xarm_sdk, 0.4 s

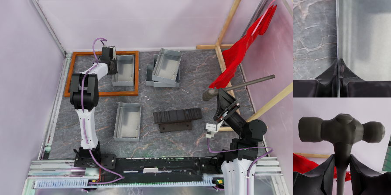R 232 -233 325, 74 67 11, -26 12 96, 26. L 535 285 33, 63 4 -78, 6 -100 0, 3. Camera -165 30 998, 48 4 -88, 5 -100 -2
right.set_servo_cartesian([231.7, -233.2, 324.6, 83.5, 15.2, 130.5])
right.set_gripper_position(250)
left.set_servo_cartesian([535.0, 285.3, 33.4, 179.9, -39.0, 3.8])
left.set_gripper_position(25)

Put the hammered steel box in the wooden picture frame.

right.set_servo_cartesian([229.2, -232.2, 330.0, 82.5, 16.6, 130.6])
right.set_gripper_position(0)
left.set_servo_cartesian([533.0, 284.1, 29.2, 180.1, -38.6, 3.8])
left.set_gripper_position(482)
